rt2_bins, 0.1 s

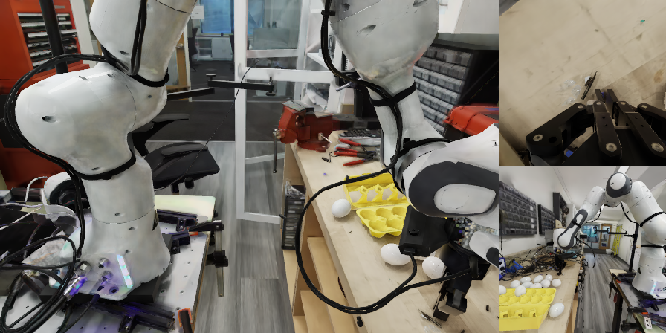R 583 -111 16, 0 1 -100, 54 84 0, 11. Camera 217 -472 489, 3 89 -45, 100 -2 2

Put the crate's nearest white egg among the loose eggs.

0 128 128 128 128 128 128 255
